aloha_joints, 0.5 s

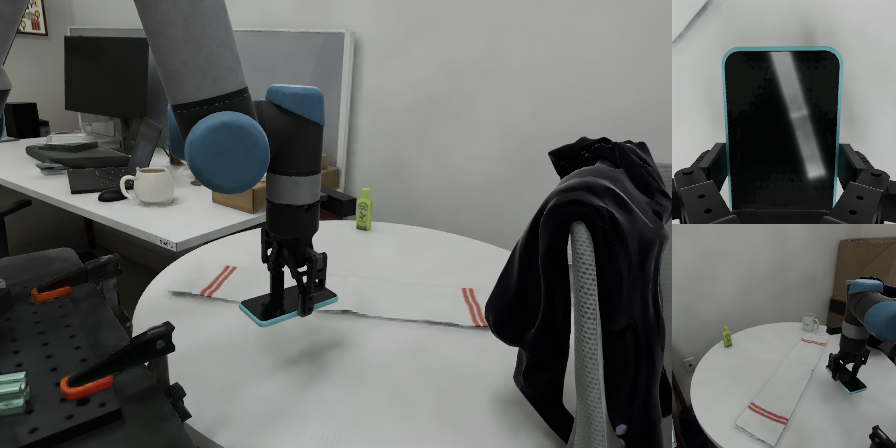R joints -258 -63 137 -164 -90 -21, 215 -365 96, 0 0 -100, -84 -54 0, 68. Camera -388 -354 423, 94 -11 -33, -10 -99 6
[-4.503, -1.092, 2.387, -2.868, -1.570, -0.360, 0.80]

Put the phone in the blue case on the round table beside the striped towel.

[-4.714, -0.918, 2.341, -2.994, -1.570, -0.577, 0.34]
